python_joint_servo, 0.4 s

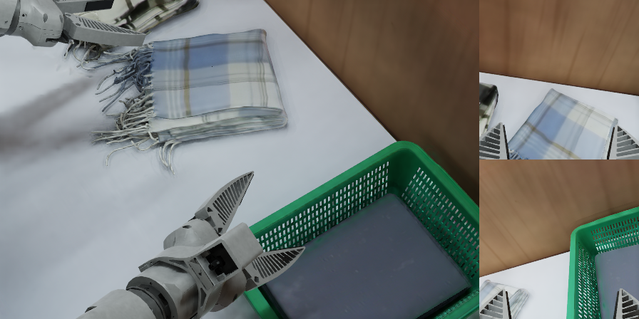R joints -82 7 17 -168 59 -79 -26, 419 -144 222, 83 26 -49, 5 -92 -40, 102. L joints 79 4 -33 -161 -43 79 1, 437 270 193, 83 -15 -53, -5 -98 21, 103. Camera 141 -482 1079, 29 43 -85, 82 -57 0
right.servo_j([-1.430, 0.121, 0.294, -2.929, 1.025, -1.382, -0.449])
right.gripper.move(0.102)
left.servo_j([1.381, 0.063, -0.577, -2.817, -0.759, 1.381, 0.010])
left.gripper.move(0.103)

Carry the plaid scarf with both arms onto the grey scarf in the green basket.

right.servo_j([-1.201, -0.520, 0.083, -2.647, 1.858, -0.752, -1.119])
left.servo_j([1.209, 0.393, -0.610, -2.487, -1.495, 1.357, 0.539])
left.gripper.move(0.098)
